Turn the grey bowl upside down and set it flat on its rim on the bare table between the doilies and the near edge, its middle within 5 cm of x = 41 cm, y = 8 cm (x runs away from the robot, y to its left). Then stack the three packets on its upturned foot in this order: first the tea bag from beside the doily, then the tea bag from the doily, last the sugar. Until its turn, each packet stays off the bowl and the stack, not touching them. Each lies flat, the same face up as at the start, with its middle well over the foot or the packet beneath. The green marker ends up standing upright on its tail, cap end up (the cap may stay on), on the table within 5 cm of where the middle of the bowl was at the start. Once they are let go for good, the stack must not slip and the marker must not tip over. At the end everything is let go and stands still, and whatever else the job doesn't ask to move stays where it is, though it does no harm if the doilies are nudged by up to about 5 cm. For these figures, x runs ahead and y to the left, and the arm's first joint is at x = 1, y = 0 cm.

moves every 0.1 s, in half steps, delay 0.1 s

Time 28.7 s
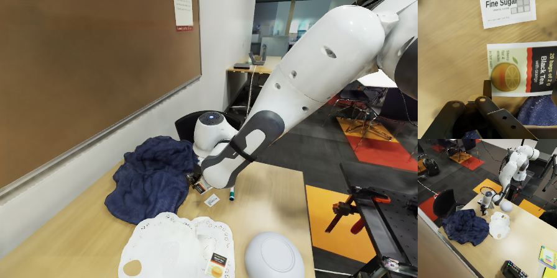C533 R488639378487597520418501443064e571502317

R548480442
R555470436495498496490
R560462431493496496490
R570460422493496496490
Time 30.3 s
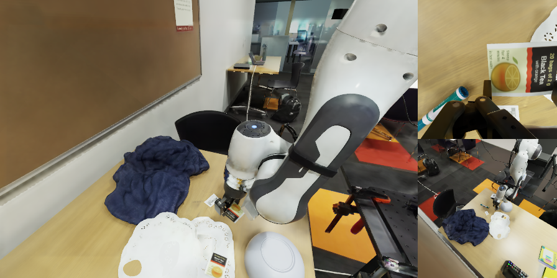C533 R516633343492599513423502437064e578478304

R552470443493496496490
R553470440493496496490
R557472436491494495490
R564474426491494495490
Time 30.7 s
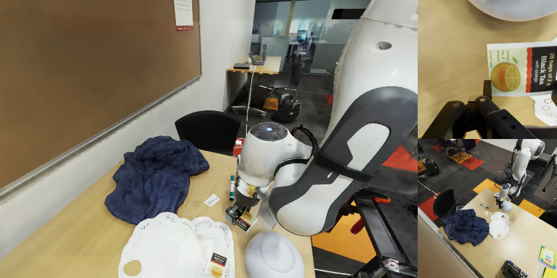C533 R523631334495599510424502435064e581473301

R550476443492494498490
R550480443492494498490
R550484445491494495490
R549488447491494495490
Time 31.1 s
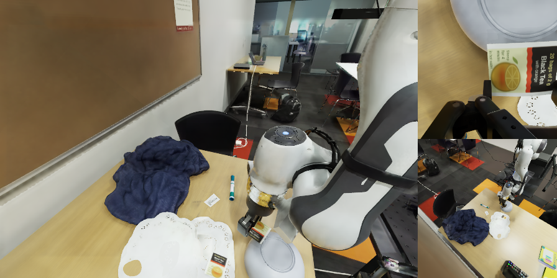C533 R530630325497600506427502432064e583469300

R543490453491494495490
R536492461492496498490
R529496469494498498490
R523498476
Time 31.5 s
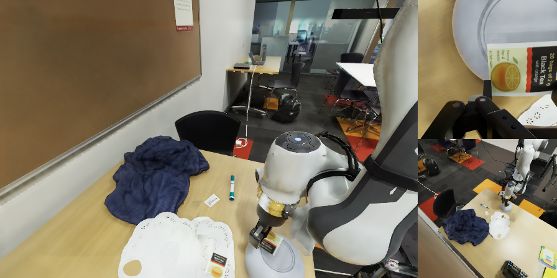C533 R536631318499600503429502430064e584468299

R518498483
R515498486496498501490
R513498487
R513500487
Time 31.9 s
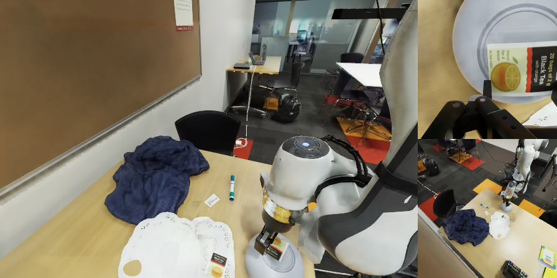C533 R539632315500600503429502429064e585467298

R513500487496500499490
R509500490
R504498495
hold
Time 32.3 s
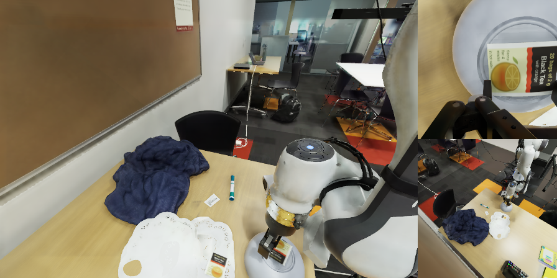C533 R541633313500600502430502429064e585467299

hold
hold
hold
hold
hold
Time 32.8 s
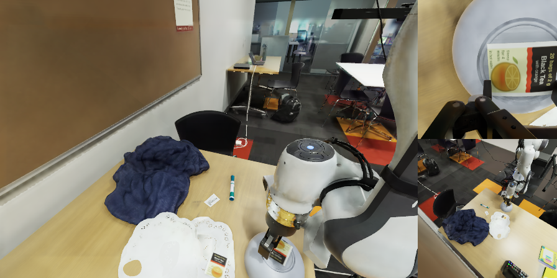C533 R541633313500600502430501429064e585467299

hold
R498496499
R498496499
R499496497
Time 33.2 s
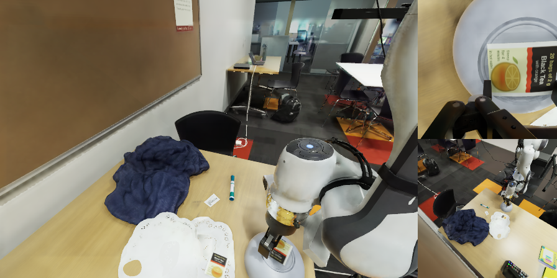C533 R541633313500600501430501429064e585467299

hold
hold
hold
hold
hold
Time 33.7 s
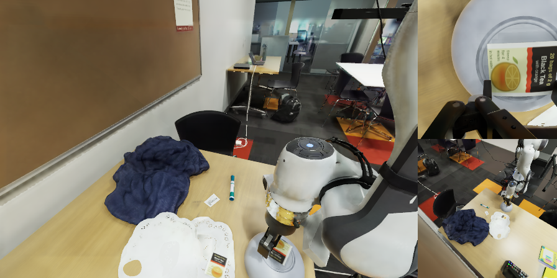C533 R541632313500600501430501429064e585467299

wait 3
R498506499
R497510497
R497514497
R497518497
R499518497
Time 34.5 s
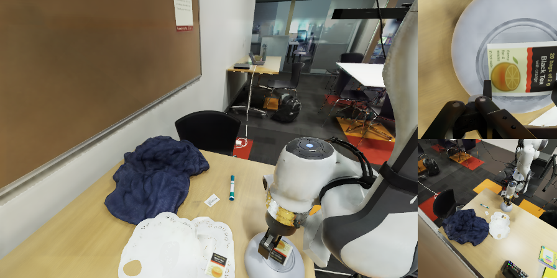C533 R541632313500600501430501429064e585467299

R498518499
R497518501500500500517
R497518501500500500517
R497518501500500500517
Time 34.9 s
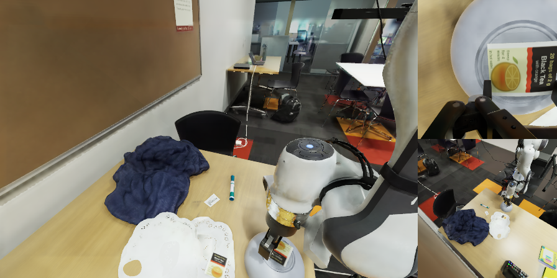C533 R541633312500600500430501429067e585467299

R497516503500500500510
R495516503
R492512504
R491508501
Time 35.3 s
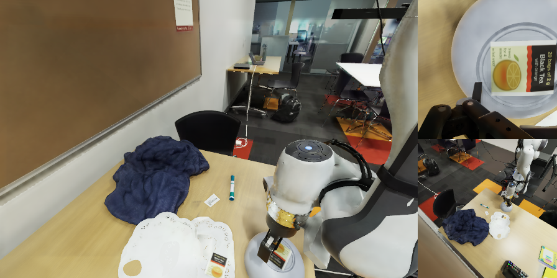C533 R542634312501600500430501429081e584468300

R493504502
R496500501
hold
hold
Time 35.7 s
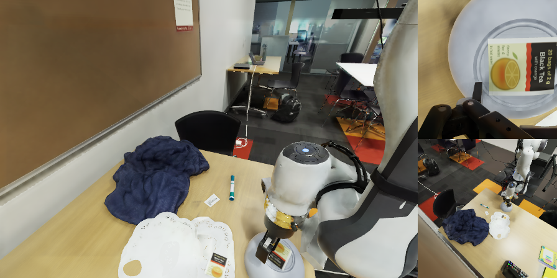C533 R541635312501600500430501429081e583469300

hold
R502496501
R502496501
R502484501
R503470499
R478460497500492500500
R454452493500486500500
R416462487501474498500
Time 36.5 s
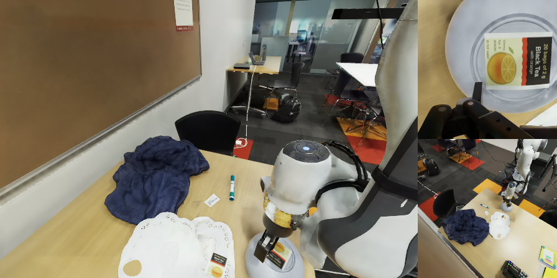C533 R538633312499600500431500428081e584469300

R385476484501464496500
R359502481501456496500
R345526485501452496500
R356554491502454494500
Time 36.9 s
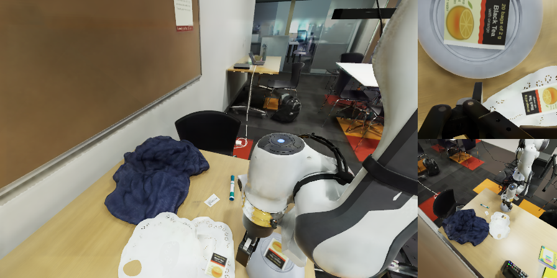C533 R522628309498600498443497418081e583469297

R368574497504458493500
R405588501504470493500
R436594504504478495500
R465582505504486495500
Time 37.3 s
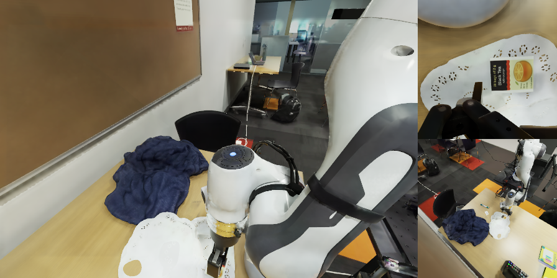C533 R505635307498600498458497409081e576480297

R482564505504490495500
R486538504503494497500
R488518505503496497500
R491504503
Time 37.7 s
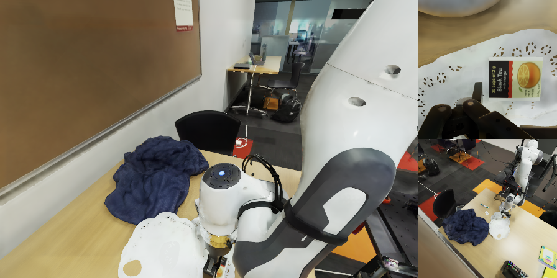C533 R502645307499600498461498408081e572489297

R492500504
R497500503
hold
hold
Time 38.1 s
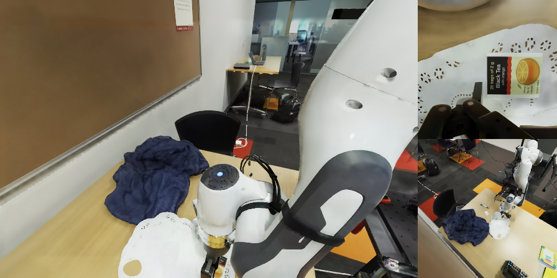C533 R501645307499600499462498407081e572490297

hold
hold
hold
hold
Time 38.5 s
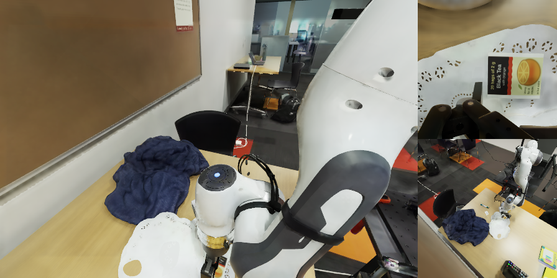C533 R501645307501600499463499407081e572490297

hold
hold
hold
hold
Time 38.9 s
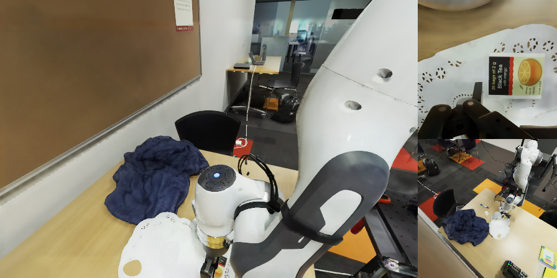C533 R501646308501600499463500407081e572490297

hold
R500504500
R502510501
R502514501
R502518501
R501522503499502502500
R499520502
R497522503
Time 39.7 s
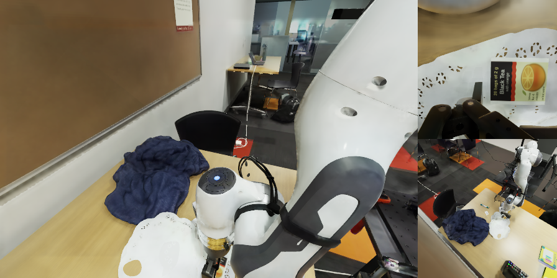C533 R502648308502600499462500407081e571492297

R495522503
R493518502
R491520503
R491520503
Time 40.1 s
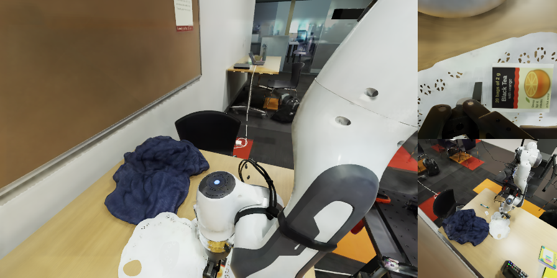C533 R503650308502600500462501407081e571494297

R491520501
R491518501
R491518501
R491516501
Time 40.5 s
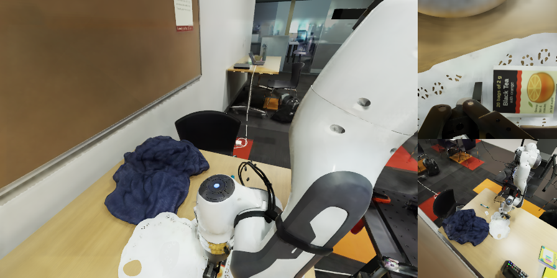C533 R503653308503600500462501407081e570496297

R491518501
R491522501
R491526501
R500500500500500500500
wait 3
R500500500500500500460
R500500500500500500460
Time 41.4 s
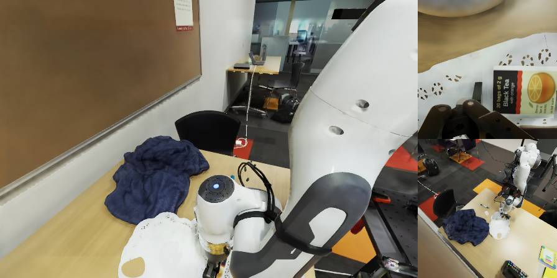C533 R503653308503600500462501407079e570496297

R502502501500500500460
R508508502500500500460
R511512506501500498460
R511512504501500498460
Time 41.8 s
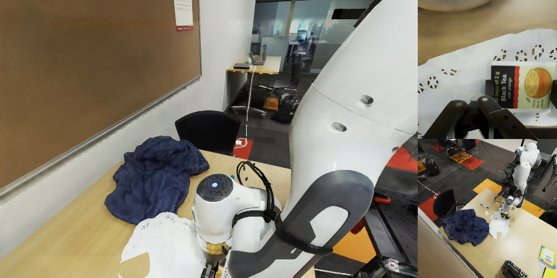C533 R501651307502600500463500407060e570495297

R511512504501500498460
R511512504
R511512504
R511512504
R511512504
R515478505501502498490
R520444504501504498490
R541414505501512498490
